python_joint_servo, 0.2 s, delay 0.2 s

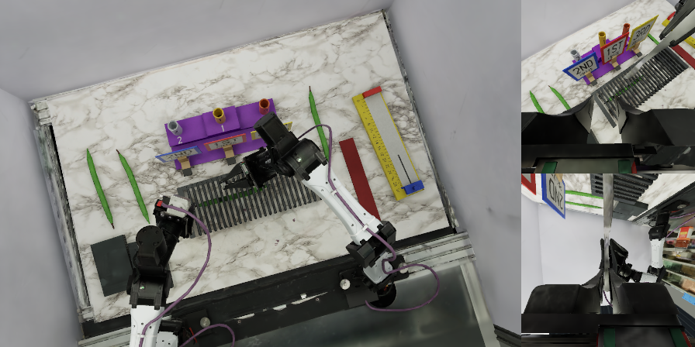R joints 26 117 120 -70 -46 111, 351 29 281, -8 78 -62, -97 -19 -12, 11. L joints -20 68 56 -16 13 6, 336 152 226, 74 -49 -47, -55 -83 0, 40. Camera 236 -21 1342, 11 -3 -99, -27 -96 0
right.servo_j([0.456, 2.041, 2.094, -1.220, -0.811, 1.933])
right.gripper.move(0.011)
left.servo_j([-0.347, 1.188, 0.979, -0.284, 0.224, 0.102])
left.gripper.move(0.040)

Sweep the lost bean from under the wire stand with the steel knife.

right.servo_j([0.454, 2.019, 1.998, -1.156, -0.802, 1.927])
right.gripper.move(0.000)
left.gripper.move(0.042)
